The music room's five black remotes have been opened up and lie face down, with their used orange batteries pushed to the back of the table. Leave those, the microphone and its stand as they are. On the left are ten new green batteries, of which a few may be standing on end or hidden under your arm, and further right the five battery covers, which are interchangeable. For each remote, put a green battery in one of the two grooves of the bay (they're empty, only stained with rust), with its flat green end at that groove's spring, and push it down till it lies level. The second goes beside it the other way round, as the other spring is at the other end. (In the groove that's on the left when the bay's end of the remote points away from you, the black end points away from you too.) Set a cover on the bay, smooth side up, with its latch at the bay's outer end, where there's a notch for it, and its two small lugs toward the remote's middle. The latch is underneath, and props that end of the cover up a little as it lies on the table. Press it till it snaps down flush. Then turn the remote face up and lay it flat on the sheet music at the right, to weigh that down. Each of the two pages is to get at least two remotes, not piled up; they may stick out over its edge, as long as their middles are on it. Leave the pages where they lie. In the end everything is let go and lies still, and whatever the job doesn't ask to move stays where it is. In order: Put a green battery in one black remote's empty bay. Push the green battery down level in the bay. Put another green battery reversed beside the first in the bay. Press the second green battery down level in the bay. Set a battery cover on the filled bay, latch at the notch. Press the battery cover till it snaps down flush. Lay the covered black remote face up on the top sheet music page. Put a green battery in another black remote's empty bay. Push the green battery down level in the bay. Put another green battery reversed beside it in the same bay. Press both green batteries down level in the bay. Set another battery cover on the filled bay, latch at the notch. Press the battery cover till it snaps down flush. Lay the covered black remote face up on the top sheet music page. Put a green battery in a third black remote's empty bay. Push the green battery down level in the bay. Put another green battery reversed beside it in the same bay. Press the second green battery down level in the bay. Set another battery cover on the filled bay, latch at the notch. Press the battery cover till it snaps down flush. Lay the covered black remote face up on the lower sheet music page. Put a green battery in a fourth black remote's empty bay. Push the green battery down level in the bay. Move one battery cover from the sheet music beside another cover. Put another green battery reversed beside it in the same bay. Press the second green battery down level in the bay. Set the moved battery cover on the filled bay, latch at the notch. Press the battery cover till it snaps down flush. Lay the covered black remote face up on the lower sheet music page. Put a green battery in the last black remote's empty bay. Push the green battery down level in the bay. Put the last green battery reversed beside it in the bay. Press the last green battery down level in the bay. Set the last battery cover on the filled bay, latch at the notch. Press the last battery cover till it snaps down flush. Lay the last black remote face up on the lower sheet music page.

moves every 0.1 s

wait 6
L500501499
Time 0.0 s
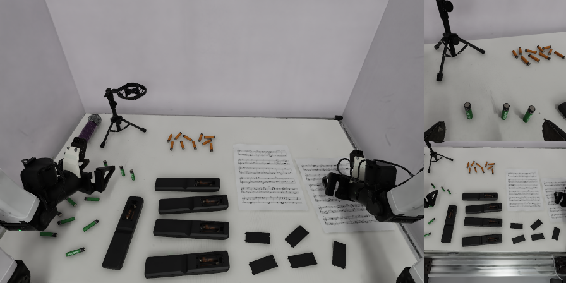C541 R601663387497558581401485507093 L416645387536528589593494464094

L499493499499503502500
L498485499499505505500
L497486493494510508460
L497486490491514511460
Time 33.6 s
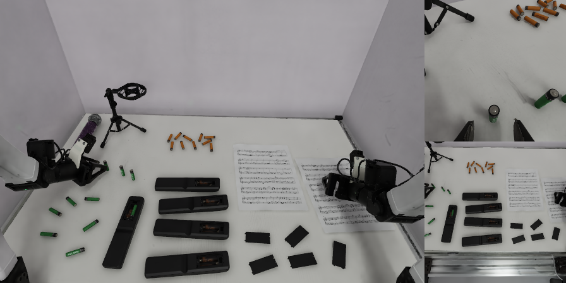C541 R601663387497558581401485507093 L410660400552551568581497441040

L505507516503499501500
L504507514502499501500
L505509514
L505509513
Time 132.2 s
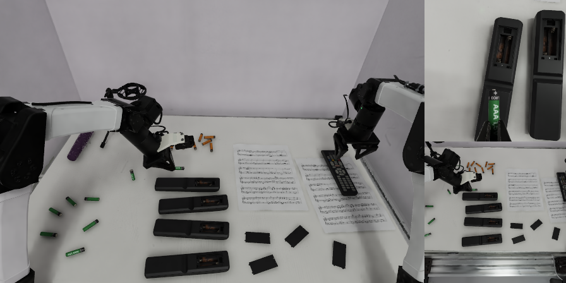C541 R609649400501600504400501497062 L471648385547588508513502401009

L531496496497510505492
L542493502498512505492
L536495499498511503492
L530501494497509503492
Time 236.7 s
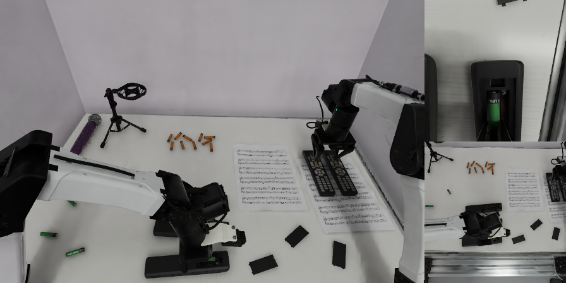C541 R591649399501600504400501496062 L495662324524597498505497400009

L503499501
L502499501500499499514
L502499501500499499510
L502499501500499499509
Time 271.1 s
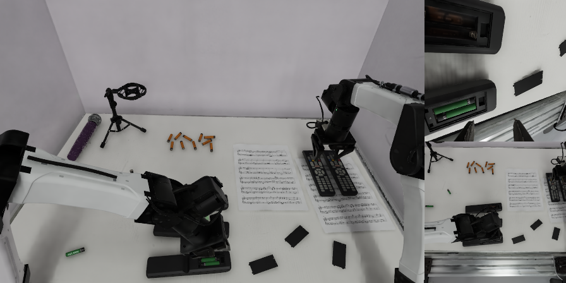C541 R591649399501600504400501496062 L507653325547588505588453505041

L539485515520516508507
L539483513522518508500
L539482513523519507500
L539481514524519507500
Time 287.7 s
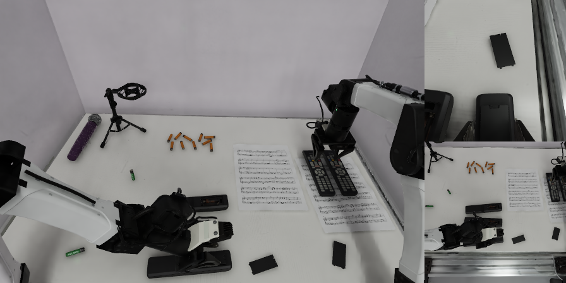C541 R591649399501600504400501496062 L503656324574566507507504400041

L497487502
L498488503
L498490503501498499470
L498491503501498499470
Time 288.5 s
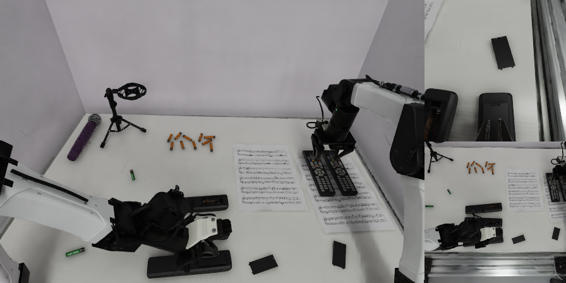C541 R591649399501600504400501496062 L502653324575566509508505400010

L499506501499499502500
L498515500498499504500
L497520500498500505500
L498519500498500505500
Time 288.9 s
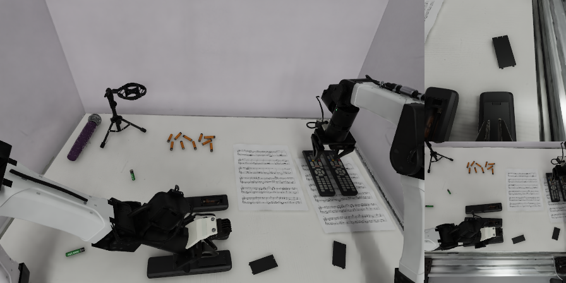C541 R591649399501600504400501496062 L502654324574567509508504400010

L497521499498500505500
L497519499498500505500
L498519499498500505500
L497521499498500505500
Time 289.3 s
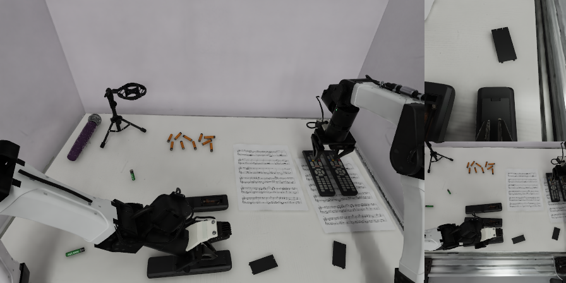C541 R591649399501600504400501496062 L501657324572569508508503400010

L497520499498500505500
L498519499498500504500
L498518499498500504500
L498516499498500504500
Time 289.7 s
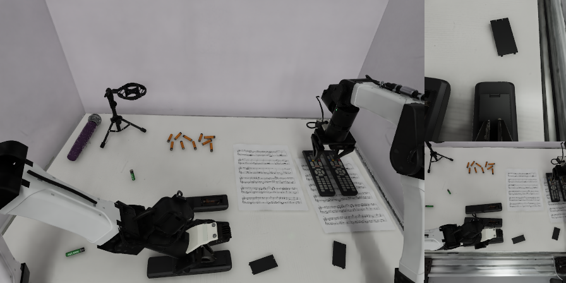C541 R591649399501600504400501496062 L500660323570571508508503400010

L499513499499500503500
L499511499
L499511499
L499511499
L499512499
L499511499
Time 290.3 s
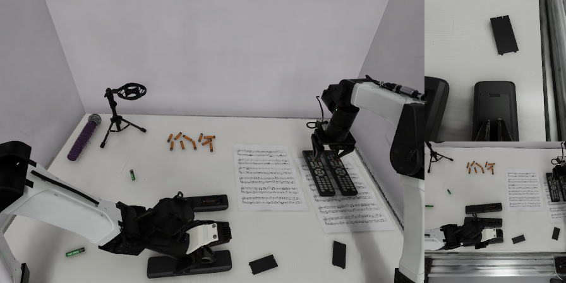C541 R591649399501600504400501496062 L501661324570571508508503400010

L499508499
L498506499
L497506499
L497506499
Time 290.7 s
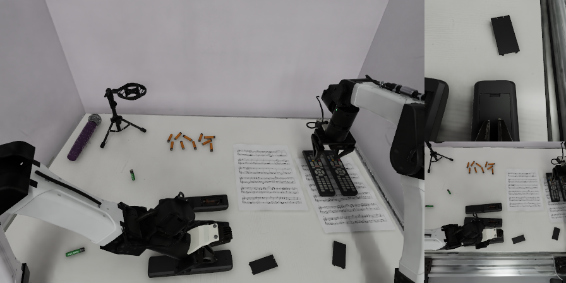C541 R591649399501600504400501496062 L501661324570571508508503400010

L497506498
L496505498
L496505498
L496506498
L496505498
L496505498
L496505498
L498495499500500499500
L500484500501500496500
L502474501502500494500
L503465501503500492500
L504464501503500492540
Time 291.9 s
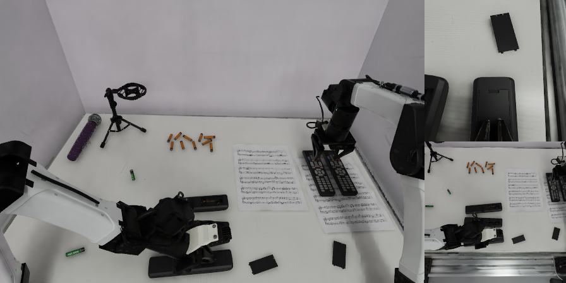C541 R591649399501600504400501496062 L500661323569572507508502400018

L508463503504500490540
L509470504503500495540
L509477504502500500519
L508481504501500507513
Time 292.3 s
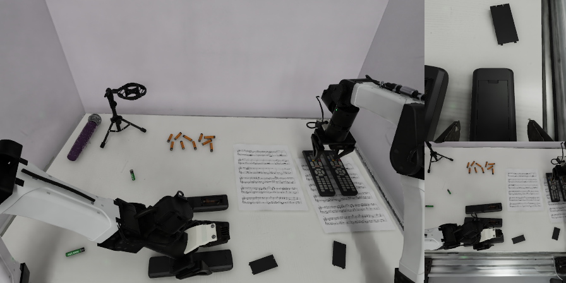C541 R591649399501600504400501496062 L498661323564577507509501400067

L508482505500500511500
L504487503500500515500
L498492500499501517500
L497493498499501517500
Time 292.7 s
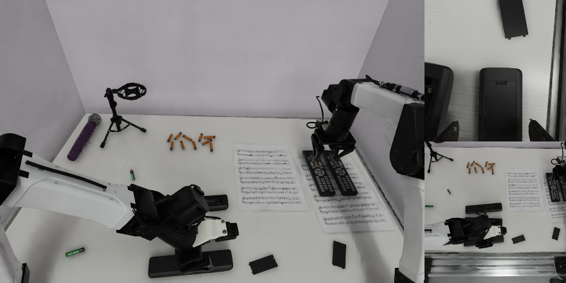C541 R591649399501600504400501496062 L498660325549587506511500401068

L499491497499502516500
L501491497500502511500
L501492497501503508500
L503490497502503502500
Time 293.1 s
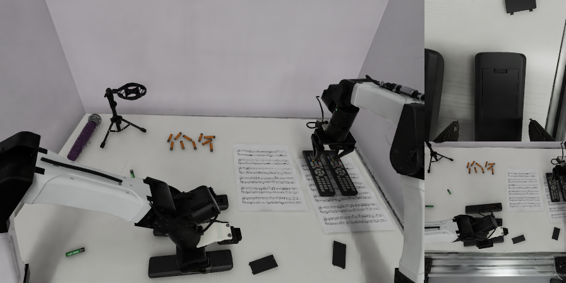C541 R591649399501600504400501496062 L495663324532595503511499401068

L509486499502503497500
L515482501503503493500
L518480502503503492500
L519481502503503491500
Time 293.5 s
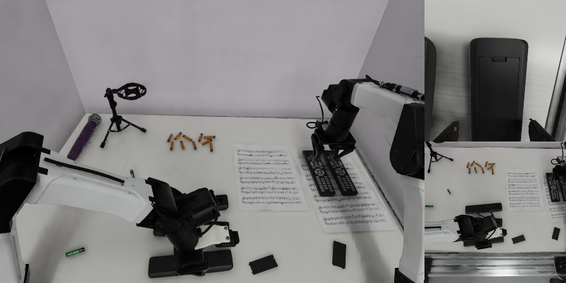C541 R591649399501600504400501496062 L493664324529596502511499401068

L520482502504503491500
L520488502503503492500
L520493503503502493500
L519495503503502493500
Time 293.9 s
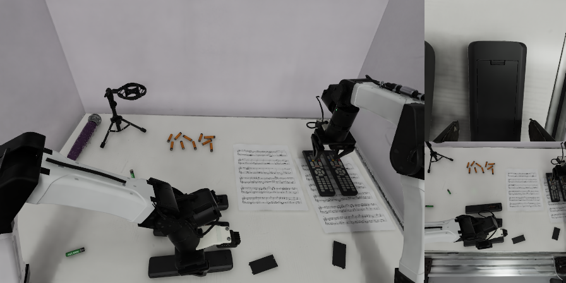C541 R591649399501600504400501496062 L494665323528596502511499401068

L518496503502502493500
L518495503502502493500
L517495503502502493500
L517497503502502494500
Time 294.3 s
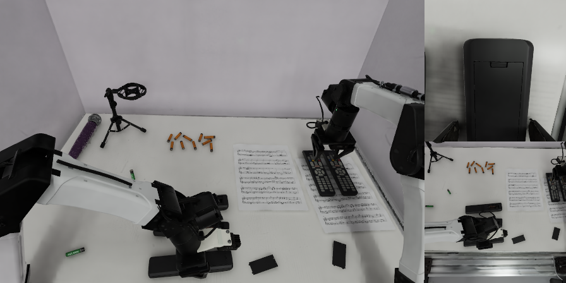C541 R591649399501600504400501496062 L494667323527596501510498401068

L517494503502502493500
L516495502502502493500
L514496502502502494500
L514496502502502494500
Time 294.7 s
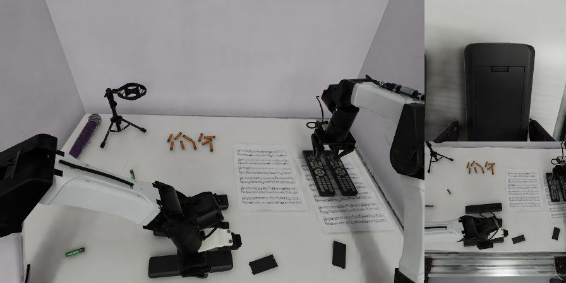C541 R591649399501600504400501496062 L494667324527596502510499401068

L513496501502502494500
L513496501502502494500
L513496501502502495500
L513496501502502495500
L511496501501502495500
L509496501501501496500
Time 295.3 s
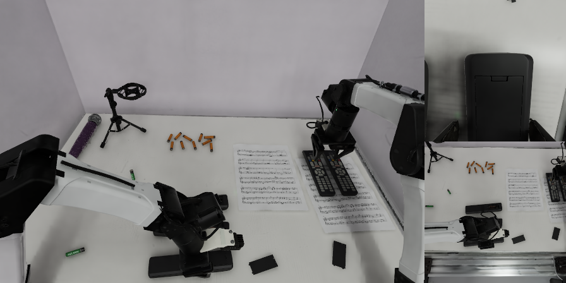C541 R591649399501600504400501496062 L496667324530595503509500400068

L507496500500501497500
L504496500
L502496499
L502496499
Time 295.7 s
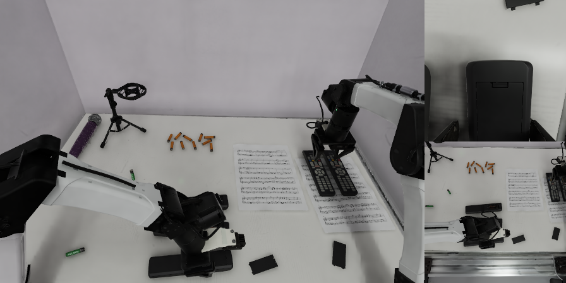C541 R591649399501600504400501496062 L497667324531595503509500400068

L501497499
L501497499
L501497500
L500497500
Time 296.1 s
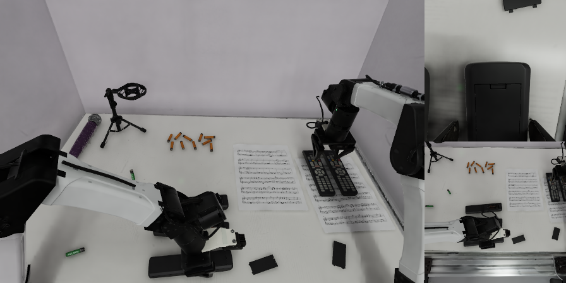C541 R591649399501600504400501496062 L498667324532595502508500400068

L500498500
hold
L498499500
hold
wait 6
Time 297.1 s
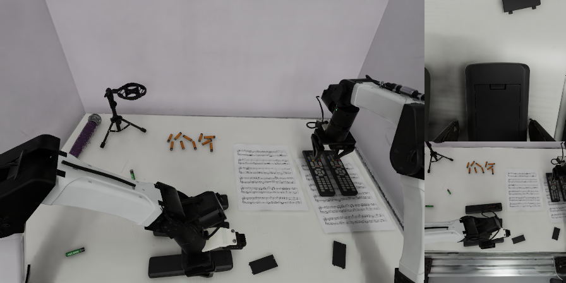C541 R591649399501600504400501496062 L498667324531595502508499400068

hold
hold
L500499500500500500468
L500499500500499500468
L500499500501499500480
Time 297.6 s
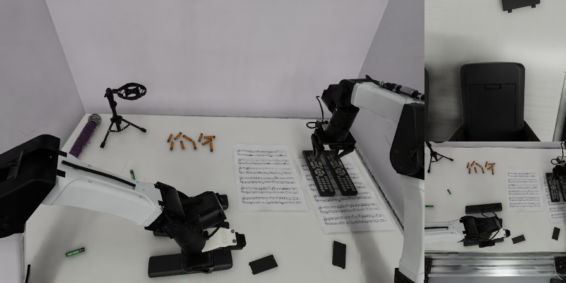C541 R591649399501600504400501496062 L498667324531595502508499400048

L500499501501499499489
L500499501501500499489
L500499501501500499489
L501488501501500498490
L503478502502499496490
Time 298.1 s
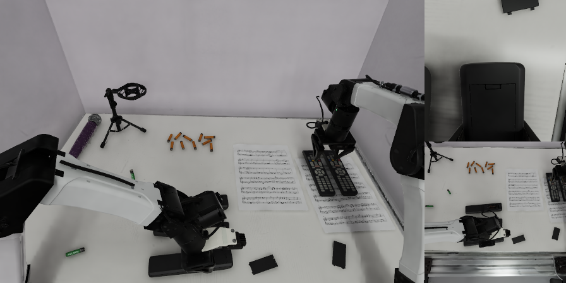C541 R591649399501600504400501496062 L498666324532595502508499400048

L501465501501499497490
L500456500
L500463500
L501461502499498500490
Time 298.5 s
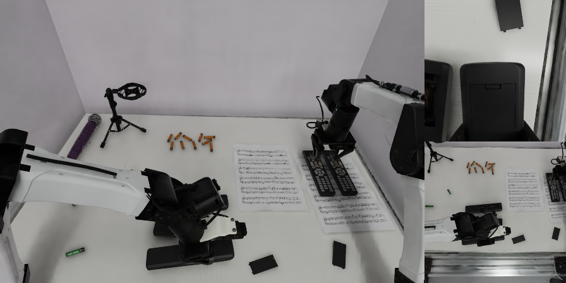C541 R591649399501600504400501496062 L498654324535593503508500400048

L498461503496497502490
L497464503495496502490
L498463509489491502490
L497465513484487503490
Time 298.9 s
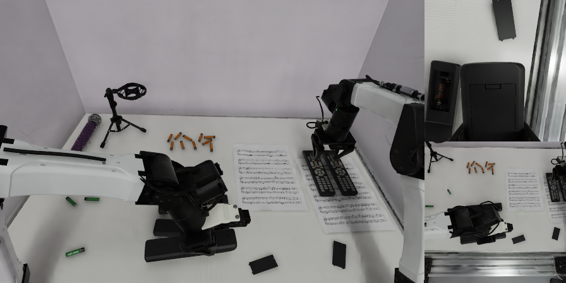C541 R591649399501600504400501496062 L499643325535594501511497401048

L499471521479482501490
L501480523477481500490
L500499520475481499490
L502509518474481499490
